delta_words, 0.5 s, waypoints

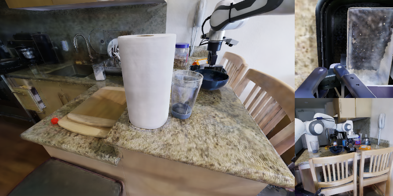R 406 255 777, 3 100 -1, -26 0 -97, 56. Camera 304, -1 53 85, 100 2 0

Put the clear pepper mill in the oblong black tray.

R down 11 near 5 tipleft 1 close 41
